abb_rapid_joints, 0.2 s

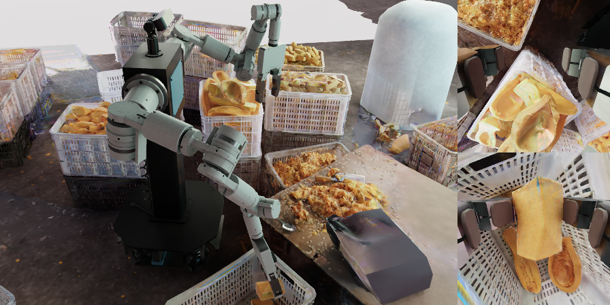R joints -8 67 -47 -71 78 32 42, 528 -432 289, 27 -3 -96, 33 -94 12, 52. L joints -150 -79 116 -106 -63 149 -19, 456 417 723, -4 2 -100, -71 -71 2, 102. Camera 456 -1499 1675, -9 82 -56, 99 10 0
T_ROB_R: MoveAbsJ [-8.4,66.7,-47.2,-71.0,77.8,32.1,42.2], vmax, fine, tool0;
T_ROB_R: g_MoveTo 51.7;
T_ROB_L: MoveAbsJ [-149.8,-78.5,116.0,-105.8,-63.5,149.3,-19.2], vmax, fine, tool0;
T_ROB_L: g_MoveTo 102.0;

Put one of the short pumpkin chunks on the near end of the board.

T_ROB_R: MoveAbsJ [0.0,66.2,-43.4,-79.6,81.5,41.1,39.3], vmax, fine, tool0;
T_ROB_R: g_MoveTo 30.2;
